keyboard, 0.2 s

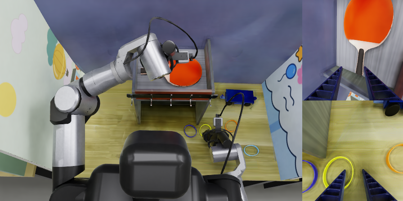R 299 1236 378, 1 77 64, 100 0 -2, 35. L 21 814 524, 14 87 48, 7 47 -88, 46. Camera 1255, -1 91 41, 100 2 0

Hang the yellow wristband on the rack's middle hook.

R> f2 w1 x1
